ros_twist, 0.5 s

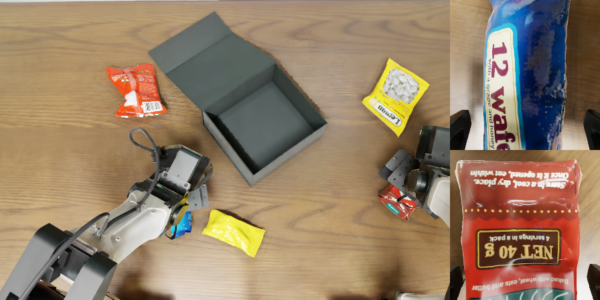R 275 -348 27, 26 -26 -93, -68 -73 2, 90. L 262 150 19, 35 6 -93, 17 -99 0, 81. Camera 37 30 917, 33 2 -94, 0 -100 -2

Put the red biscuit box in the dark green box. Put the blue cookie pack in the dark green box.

right_twist: {linear: {x: 0.000, y: 0.000, z: 0.000}, angular: {x: 0.00, y: 0.00, z: 0.00}}
right_gripper: {position: 0.084}
left_twist: {linear: {x: 0.000, y: 0.002, z: 0.000}, angular: {x: 0.00, y: 0.00, z: 0.00}}
left_gripper: {position: 0.075}
